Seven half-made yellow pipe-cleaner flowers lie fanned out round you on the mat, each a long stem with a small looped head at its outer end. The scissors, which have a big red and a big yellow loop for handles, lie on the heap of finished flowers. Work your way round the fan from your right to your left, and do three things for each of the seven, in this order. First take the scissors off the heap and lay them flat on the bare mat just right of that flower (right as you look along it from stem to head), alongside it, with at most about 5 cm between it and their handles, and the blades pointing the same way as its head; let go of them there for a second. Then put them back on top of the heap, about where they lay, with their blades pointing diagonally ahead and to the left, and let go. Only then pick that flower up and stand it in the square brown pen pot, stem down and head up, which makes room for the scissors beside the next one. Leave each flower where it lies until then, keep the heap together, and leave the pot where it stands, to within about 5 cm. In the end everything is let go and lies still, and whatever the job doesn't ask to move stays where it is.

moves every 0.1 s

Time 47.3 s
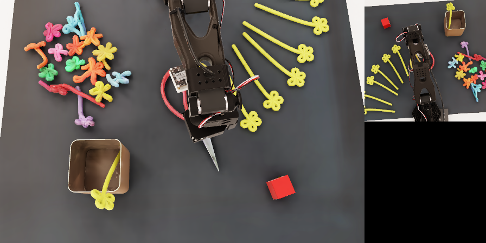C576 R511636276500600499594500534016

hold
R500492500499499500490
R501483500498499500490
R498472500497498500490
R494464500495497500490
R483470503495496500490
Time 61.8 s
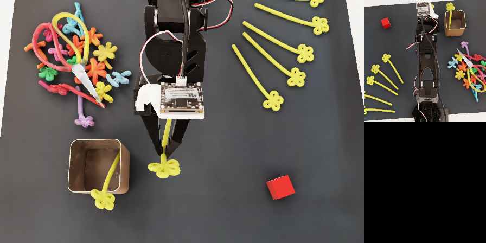C576 R499599261494562422400494502003

R474483488486507504500
R473484489488507504500
R472486490489507504500
R472486491489508504500
R470490493491508503500
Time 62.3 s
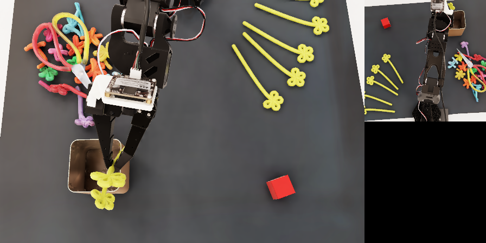C576 R485591255480543412402490517003

R469491493492508503500
R469498495494508503500
R470505497496508503500
R478518499499506501500
R486527501501503501500
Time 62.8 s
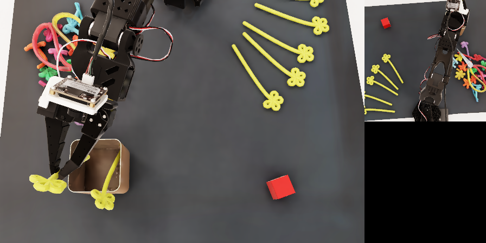C576 R471591253467532411406488531003

R493533502504501500500
R496533502505501500500
R499522501503500500500
R499518501503500500500
R499518501
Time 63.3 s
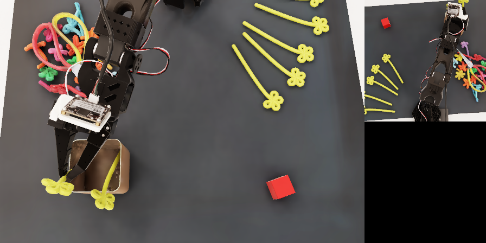C576 R470603253466536413406486531003

R499519501503500499500
R499516501
R499509501
R499509501
R499509500501500500500
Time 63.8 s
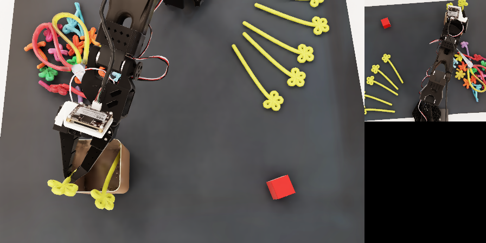C576 R469608253466538414406485531003

R499510501
R500510501502500500500
R499511501
R500508500
R500504501
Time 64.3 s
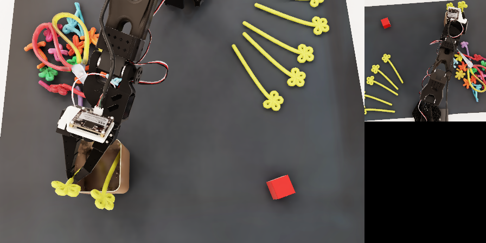C576 R469611253466540415406485531003

R500503501
R500502500
R499502500
hold
R500501500500500500511
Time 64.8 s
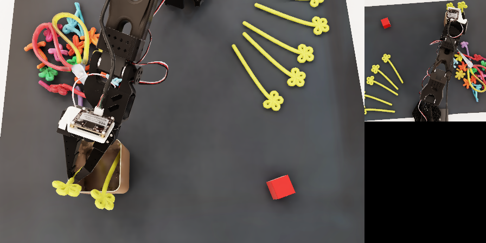C576 R469612254466540415406485530005

R500500500500500500511
R503498508504500499508
R506496517508500497500
R509493524510502493500
R511493528512503490500
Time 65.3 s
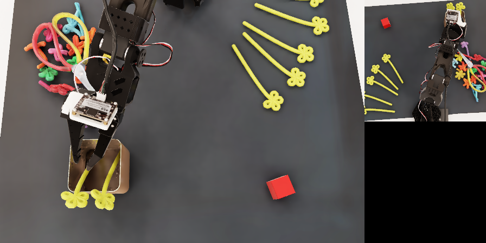C576 R471611261468552421405486529013

R508496526510507488512
R504498522506510486512
R501501519505512485508
R501501516504513485500
R500502513503513486500
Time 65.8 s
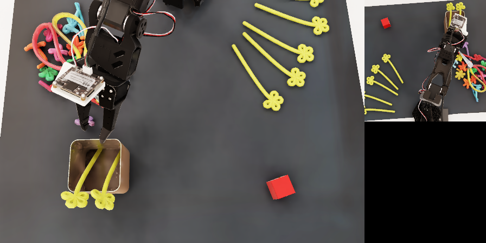C576 R472610271469567433411505545024

R499503512502513486500
R498503511502514486500
R498503510502514487500
R497503510501515487500
R498504510501515487500
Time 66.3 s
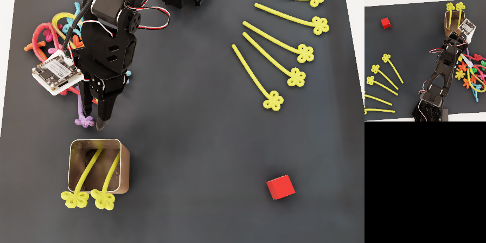C576 R471613277471578444429522567024

R498503509501515488500
R498503508501515488500
R498502508501516489500
R498503509501516489500
R498503509501516489500
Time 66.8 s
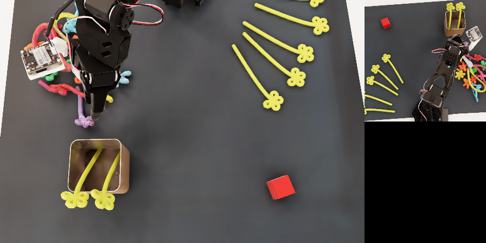C576 R470615281473584453457533584024

R498503508501516489500
R498504508502516489500
R498505509502517490500
R498504509501517490500
R499505509502517490500
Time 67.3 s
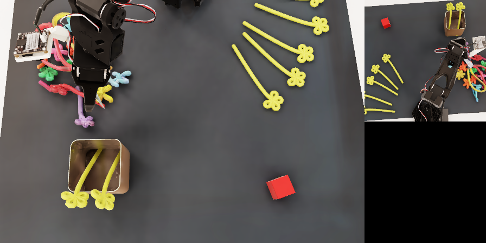C576 R468617285476590463490536593024

R499505509503517490500
R498504509503517491500
R498504508502517491500
R499504509502518491500
R499504509503518492500
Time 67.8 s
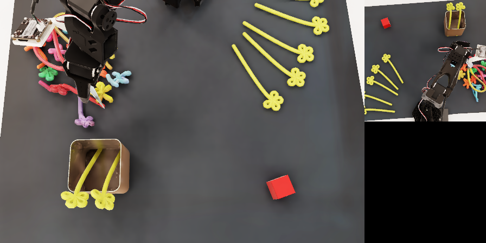C576 R467619289481594473525531592024

R499504509503518492500
R499504509503518492500
R500505509503517492500
R500503505502510496500
R500502505502509496500
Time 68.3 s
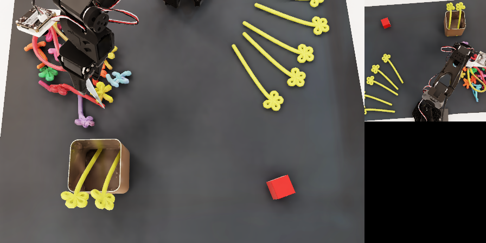C576 R466621293485597481550524583024

R500502507503514494500
R500503506502512495500
R500503505502511496500
R501503507503514495500
R501503507503512495500
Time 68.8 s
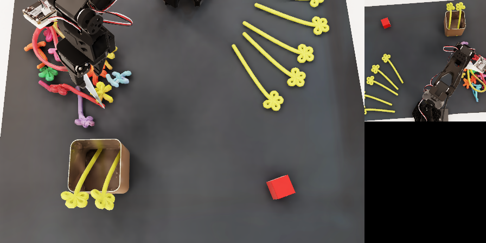C576 R466623296489599487569517570024

R500501503502506497500
hold
hold
hold
hold
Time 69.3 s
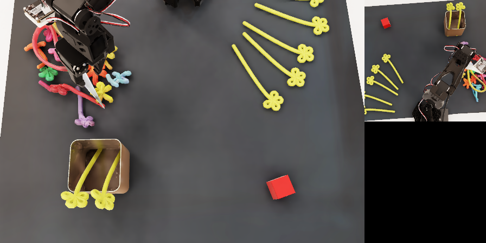C576 R466623296490599489571515568024

hold
hold
hold
R495506504503503497500
R489512508506507494500
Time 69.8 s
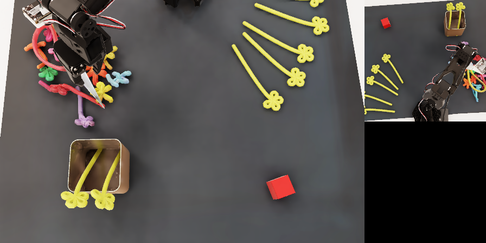C576 R464624297493599493574510566024

R488513509506508494500
R490512507505505495500
R493510505504504496500
R495507504502503497500
R497507501
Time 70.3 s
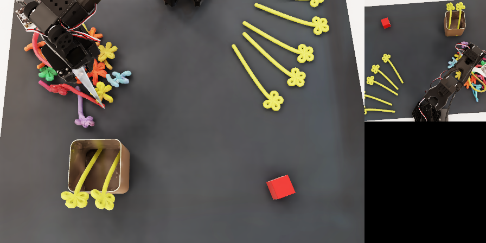C576 R460630300500600501580499560024

R499508500
R499507500
R499507500
R498503498
R497501498
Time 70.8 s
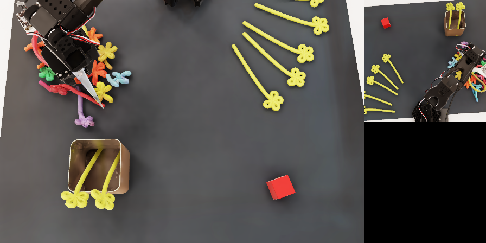C576 R459631299499600500580501559024

R498501498500500500476
R501503501501500499476
R501502502501500499485
R501502501501500499485
R500502500500500499485
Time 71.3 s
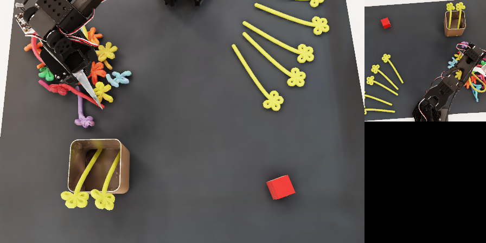C576 R459631299499600499581501559016

R501502501
R501501501
hold
R500491499499499501490
R501482499
R506474495
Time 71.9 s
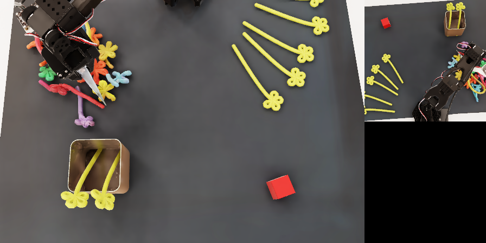C576 R460630301503600504581495559016

R509470490497498503490
R519479486496498504490
R528490485497499503490
R532496486498499502490
R531497486
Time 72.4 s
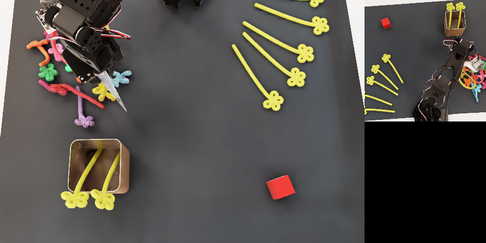C576 R470624296501600502581498558016

R531496485498500502490
R531497484
R531497485497499502490
R531496486497499502490
R532496487497500501490
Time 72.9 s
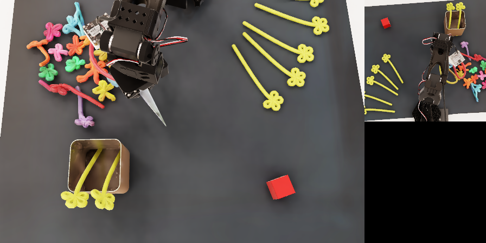C576 R488624290500600503583499556016

R533496488497500501490
R534498490
R534499491
R534500491498500500490
R534501491
